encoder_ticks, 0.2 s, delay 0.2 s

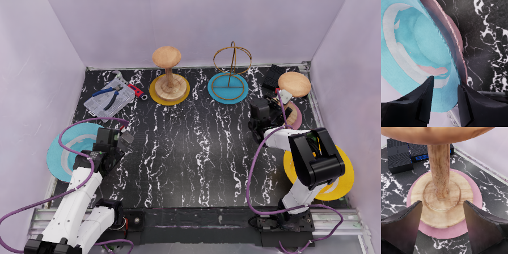R joints 16 99 43 31 60 22, 416 -327 111, 68 -70 -22, -71 -70 0, 64. L joints -8 50 40 -55 -23 33, 181 362 125, 45 33 -83, -45 -72 -53, 31. Camera -156 16 958, 50 2 -86, 0 -100 -2
2233,3174,2542,2396,2725,2297,64,1960,2611,2502,1427,1787,2421,31

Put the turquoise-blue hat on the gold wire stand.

2239,3179,2555,2386,2746,2304,64,1969,2606,2498,1454,1800,2430,30
